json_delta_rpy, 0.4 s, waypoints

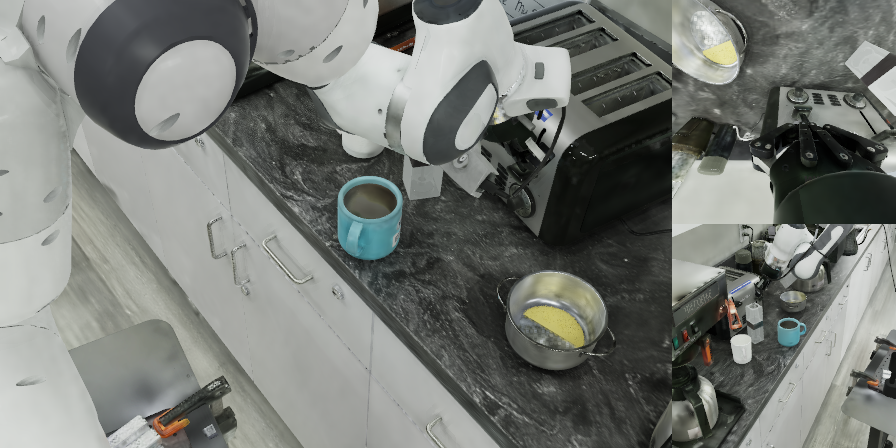R 650 140 128, 47 5 -88, -11 99 0, 0. Camera 79 -459 888, 30 60 -74, 89 -45 0

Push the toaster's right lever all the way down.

{"arm": {"position": {"x": -9.0, "y": -0.4, "z": -26.3}, "rotation": {"roll": 0.0, "pitch": 1.2, "yaw": 0.0}, "grip": 0.01}}
